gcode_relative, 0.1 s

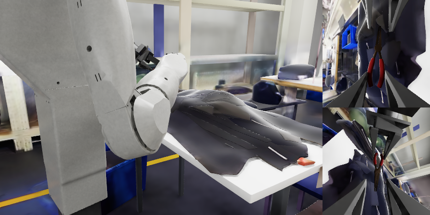R 428 29 239, 46 87 -19, 54 -10 84, 39. L 459 123 241, 50 -61 -62, -70 14 -70, 33. Camera -253 -776 359, 62 74 -26, 77 -64 0

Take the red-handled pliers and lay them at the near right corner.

T1 G91 G1 X2.9 Y4.4 Z-0.4 A0.0 B0.0 C0.0 S40.0
T2 G91 G1 X0.2 Y0.0 Z0.4 A0.0 B0.0 C0.0 S0.0
